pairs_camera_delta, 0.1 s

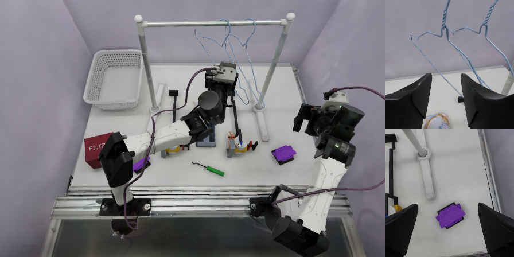R 415 -29 803, 10 -50 86, 99 11 -6, 86. L 98 -195 753, 16 -94 29, 99 14 -9, 44. Camera 956, 0 -50 -87

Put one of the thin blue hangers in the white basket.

R: position x=+0 y=+0 z=+0 | L: position x=+0 y=-23 z=-13 rotation rx=+2.6 ry=+0.9 rz=+0.4 grip=-1
